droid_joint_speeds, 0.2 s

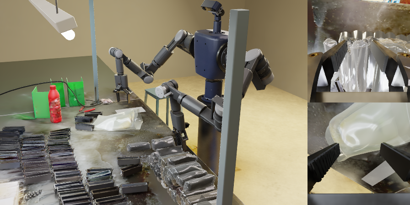R joints -59 63 89 -102 34 136 -30, 441 -416 171, -7 2 -100, 64 -76 -6, 74. L joints -144 -57 -31 107 -74 -111 -68, 323 272 154, -18 -1 -98, -6 100 0, 47. Camera 984 1681 956, -32 -88 -34, -94 34 0

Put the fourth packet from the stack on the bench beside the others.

[0.00, 0.00, 0.00, 0.00, 0.00, 0.00, 0.00, 0.01, 0.02, 0.00, 0.02, -0.01, 0.03, 0.03, 0.02, 0.31]
